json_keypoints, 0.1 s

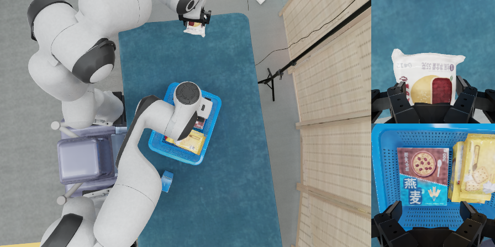R 398 193 203, 0 1 -100, -36 -93 0, 85. L 451 583 193, 2 -9 -100, -98 21 -4, 66. Camera 387 51 1136, 0 9 -100, 100 -5 0
{"right": {"points": [398.8, 192.3, 323.4, 417.2, 241.7, 203.6, 379.1, 144.2, 203.2]}, "left": {"points": [448.0, 593.1, 312.9, 408.6, 591.5, 191.7, 492.9, 573.5, 195.2]}}

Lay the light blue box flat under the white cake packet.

{"right": {"points": [377.1, 162.5, 364.0, 395.8, 211.2, 243.9, 357.6, 113.4, 244.1]}, "left": {"points": [448.0, 593.0, 313.0, 408.7, 591.2, 191.8, 492.7, 573.3, 195.3]}}
